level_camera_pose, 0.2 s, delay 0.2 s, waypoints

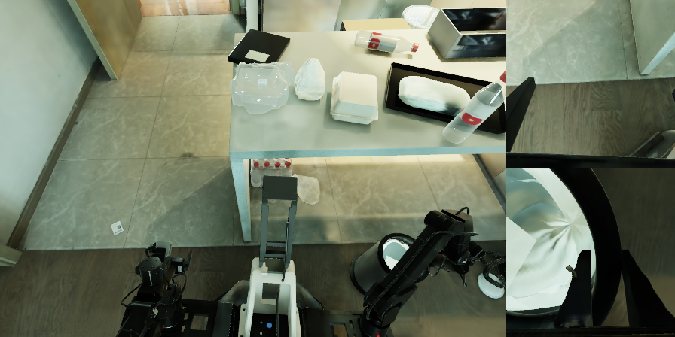R 687 1125 288, -1 92 39, 100 1 0, 18. L -279 923 259, 6 56 83, 100 1 -8, 101. Camera 1477, -1 84 54, 100 1 0
R672781322499592539600501500018 L430731315506556583600501492101

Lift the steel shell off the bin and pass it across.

R672768320503592540600501491000
